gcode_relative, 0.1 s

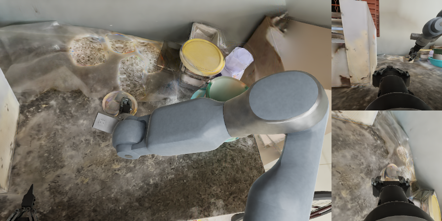R 565 -80 99, 66 2 -75, 71 -34 62, 80. L 317 165 119, 99 -10 -10, -10 -100 0, 0. Camera 144 0 857, 47 -29 -84, -14 -96 25

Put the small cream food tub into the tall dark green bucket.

T1 G91 G1 X4.8 Y-20.4 Z17.4 A0.0 B1.7 C-1.1 S39.8
T2 G91 G1 X0.0 Y0.0 Z0.0 A0.0 B0.0 C0.0 S0.3
